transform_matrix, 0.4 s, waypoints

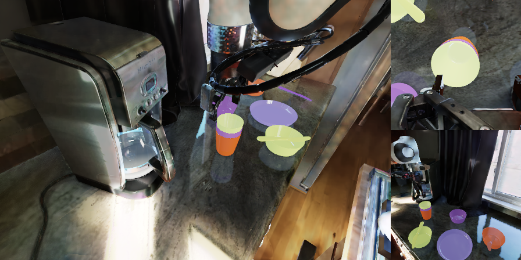R 499 144 169, -1 -13 -99, 9 99 -13, 88. Camera 286 526 446, 49 -61 -62, -76 -65 3
matrix: -0.996 0.090 -0.008 0.499 0.091 0.988 -0.127 0.144 -0.004 -0.127 -0.992 0.169; gripper: 0.088

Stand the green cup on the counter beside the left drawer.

matrix: -0.996 0.090 -0.013 0.499 0.091 0.988 -0.122 0.145 0.002 -0.123 -0.992 0.152; gripper: 0.048
